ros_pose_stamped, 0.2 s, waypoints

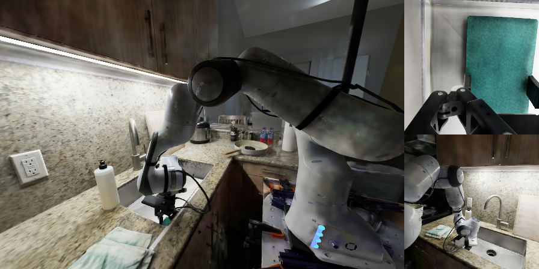R 540 74 -145, -3 22 -98, 100 3 -2, 65. Camera 163 439 429, 42 -87 -24, -90 -43 -2
pose: {position: {x: 0.5398, y: 0.0742, z: -0.1445}, orientation: {x: -0.693, y: -0.712, z: -0.068, w: 0.087}}
gripper: {position: 0.0654}

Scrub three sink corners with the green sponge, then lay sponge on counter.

pose: {position: {x: 0.5339, y: 0.0819, z: -0.1448}, orientation: {x: -0.699, y: -0.706, z: -0.067, w: 0.088}}
gripper: {position: 0.0256}
